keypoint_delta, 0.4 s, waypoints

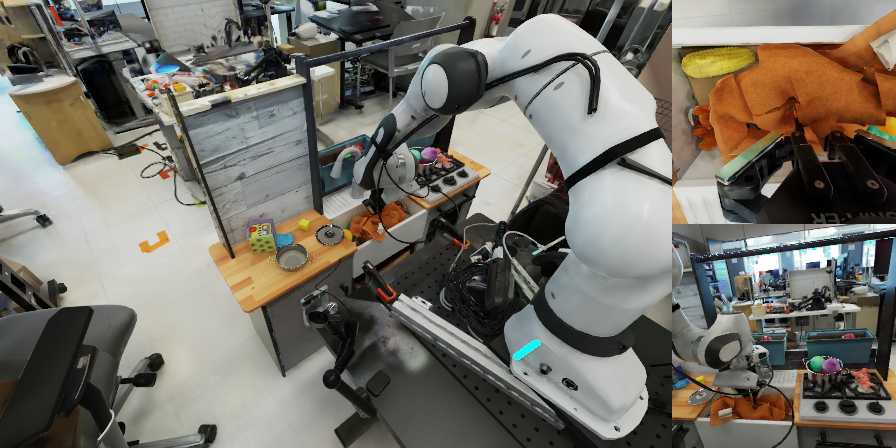R 143 794 868, -4 100 4, -82 -1 -57, 22. Camera 781, 0 70 72, 100 1 0

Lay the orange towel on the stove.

R506434488491501478527501504
